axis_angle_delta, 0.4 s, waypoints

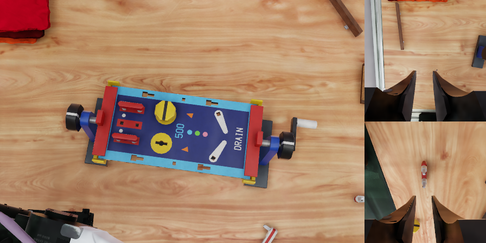R 123 172 72, 2 26 -97, 100 -6 1, 23. L 296 384 290, 65 1 -76, 1 -100 -1, 24. Camera 148 -1 755, 24 0 -97, 0 -100 0

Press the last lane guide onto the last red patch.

right position: 0.0 0.0 -1.1; rotation: 1.00 0.04 0.07 0.5; gripper: 2.4
left gripper: 2.4
